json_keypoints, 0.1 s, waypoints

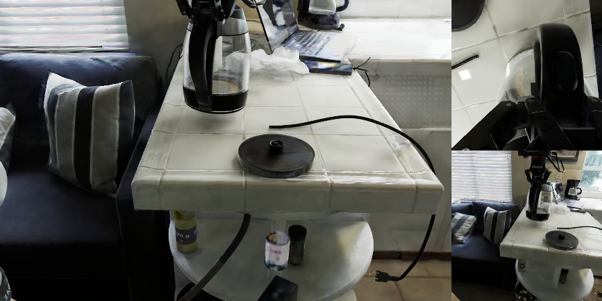R 578 -61 536, 7 3 -100, -18 98 2, 38. Camera -187 -509 753, 77 41 -49, 47 -88 0
{"arm": {"points": [569.5, -64.9, 655.2, 583.4, -90.1, 535.2, 573.2, -32.8, 536.1]}}

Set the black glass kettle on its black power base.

{"arm": {"points": [543.5, -110.6, 704.8, 559.6, -116.4, 585.6, 554.2, -96.9, 585.6]}}
